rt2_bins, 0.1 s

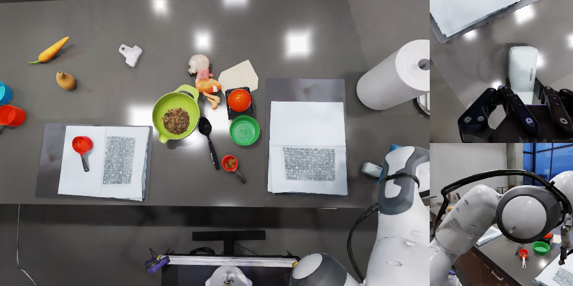R 416 -598 24, 1 1 -100, 90 -44 0, 44. Camera 448 -16 867, 13 6 -99, -4 -100 -6

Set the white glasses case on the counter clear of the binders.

0 128 128 126 128 128 128 242
